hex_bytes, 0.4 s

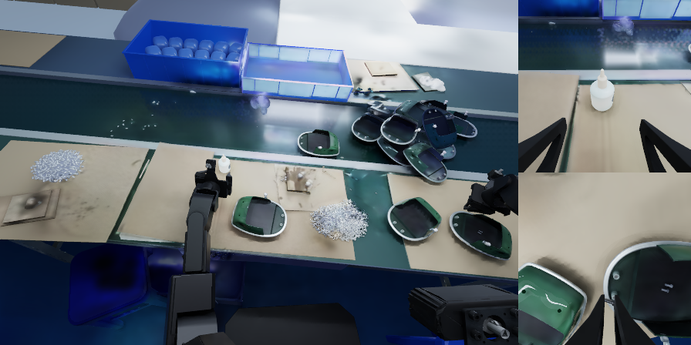R 735 669 348, 8 99 15, 86 0 -51, 9. L -114 676 464, 11 41 91, 99 0 -12, 74. Camera 775, 4 82 57, 100 -5 0

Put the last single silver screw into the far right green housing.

7A2A7A91E80B810834FC3800800800800800800416
